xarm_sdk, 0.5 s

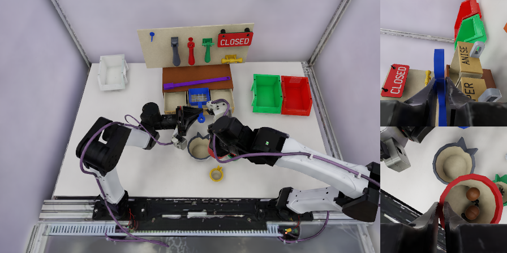R 174 -37 226, 57 44 -70, 46 -87 -18, 8. L 330 2 174, 6 -100 1, -18 -2 -98, 9. Camera -166 14 957, 49 3 -87, 1 -100 -3
right.set_servo_cartesian([174.2, -36.7, 226.3, -165.9, -44.0, 17.9])
right.set_gripper_position(81)
left.set_servo_cartesian([329.6, 2.0, 174.2, -89.6, -10.4, -176.9])
left.set_gripper_position(90)

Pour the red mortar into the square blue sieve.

right.set_servo_cartesian([192.7, -43.3, 242.9, -164.2, -44.3, 14.3])
right.set_gripper_position(0)
left.set_servo_cartesian([329.0, 2.3, 174.8, -89.4, -9.7, -176.9])
left.set_gripper_position(0)
